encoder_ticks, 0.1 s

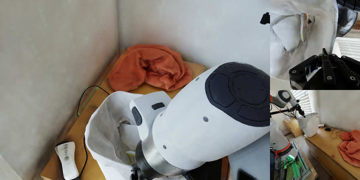R joints -6 -37 46 -150 14 137 20, 375 249 282, 35 -7 -93, -10 99 -11, 5. Camera 289 441 744, 29 -64 -71, -91 -41 0
1975,1626,2570,336,2212,3612,2274,5

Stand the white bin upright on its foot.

1978,1622,2568,330,2216,3616,2273,0
